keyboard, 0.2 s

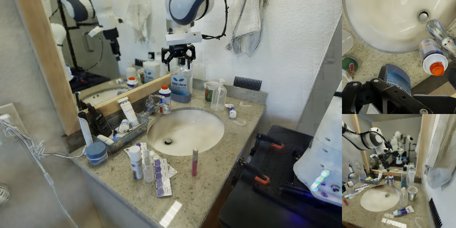R 33 240 814, 4 99 15, -99 6 -13, 88. Camera 489, -1 50 86, 100 1 0

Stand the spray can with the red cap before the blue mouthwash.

> a16 f12 w10 e4 j1
